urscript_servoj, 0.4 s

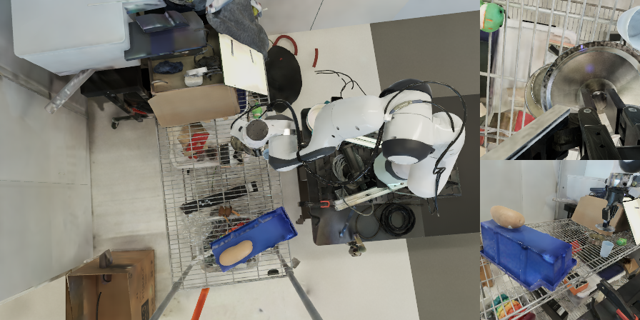R joints -28 27 16 -120 -16 146 -16, 572 -122 128, 0 -3 -100, -27 96 -3, 17. Camera 633 78 1524, 0 -9 -100, -100 4 0
servoj([-0.4926, 0.4775, 0.2844, -2.0917, -0.2843, 2.5539, -0.2718])
rq_move(207)

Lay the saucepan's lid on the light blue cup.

servoj([-0.5135, 0.4770, 0.3070, -2.0928, -0.2530, 2.5418, -0.2889])
rq_move(255)
